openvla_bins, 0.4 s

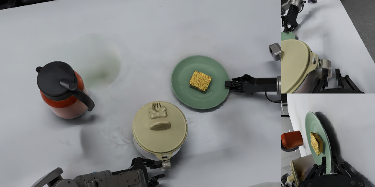R 274 -25 920, -87 0 50, 45 42 79, 13. L 49 206 782, 88 -6 47, 19 96 -23, 18. Camera 870, 0 -37 -93

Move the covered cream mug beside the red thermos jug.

150 128 114 128 127 128 49 140 127 135 128 128 128 59
